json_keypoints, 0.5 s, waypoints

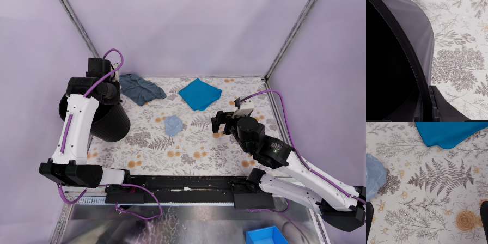R 232 -144 283, 92 27 -29, 23 -96 -17, 89. L 309 317 301, 59 14 -79, 9 -99 -11, 6. Camera -121 12 859, 50 2 -87, 1 -100 -2
{"right": {"points": [121.3, -176.1, 318.4, 219.3, -92.0, 292.3, 243.8, -196.3, 274.4]}, "left": {"points": [238.3, 299.6, 396.5, 310.6, 304.1, 300.0, 308.4, 329.5, 302.9]}}

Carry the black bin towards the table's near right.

{"right": {"points": [122.8, -204.4, 312.9, 207.2, -107.2, 285.1, 246.9, -207.0, 268.8]}, "left": {"points": [111.9, 236.5, 423.7, 175.3, 204.7, 326.4, 184.8, 222.1, 329.0]}}
